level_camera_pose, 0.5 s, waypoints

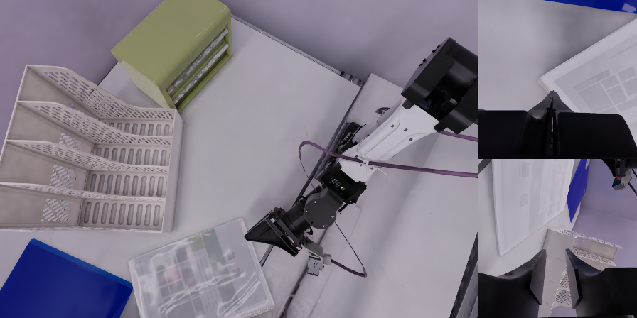R 29 638 -21, -69 42 -59, -28 -91 -32, 26. L -226 675 -274, -28 96 6, 26 1 96, 0. Camera 736, -1 97 25, 100 1 0
R507660245431542441472409468026 L443669181472596506526501596000

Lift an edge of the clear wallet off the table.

R516672239445552434467414461026 L447670180479598506528501596000
